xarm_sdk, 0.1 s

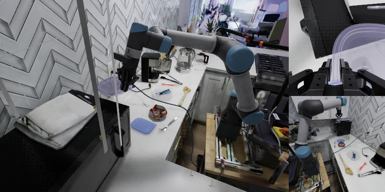R 568 526 410, 14 34 -93, 96 -26 5, 14. Camera 159 1153 875, 35 -74 -57, -90 -43 0
arm.set_servo_cartesian([568.3, 526.3, 410.2, 177.2, -21.5, 75.7])
arm.set_gripper_position(137)

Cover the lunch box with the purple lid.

arm.set_servo_cartesian([538.6, 415.2, 390.0, 176.8, -21.8, 77.6])
arm.set_gripper_position(3)
